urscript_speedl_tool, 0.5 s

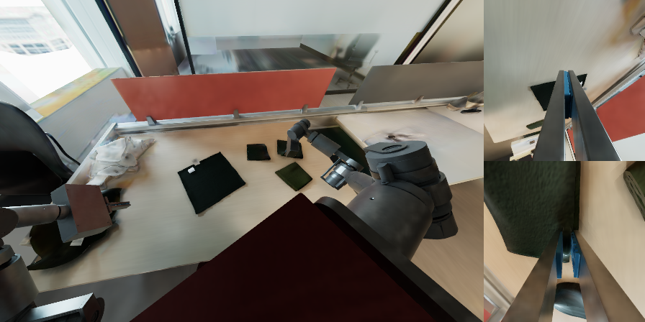R 300 657 620, 3 96 29, -19 29 -94, 9. L -438 496 198, 12 88 46, -55 -33 77, 0. Base. Head -34 50. Camera 694, 0 77 64, 100 0 0

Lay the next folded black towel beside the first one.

speedl(in_tool([-0.005, 0.014, 0.030, -0.06, 0.04, -0.03]), a=5) # right
rq_move(137) # right
speedl(in_tool([0.000, 0.000, 0.000, 0.00, 0.00, 0.00]), a=5) # left
rq_move(255) # left
set_base([0.000, 0.000, 0.000])
set_head([0.00, 0.00])
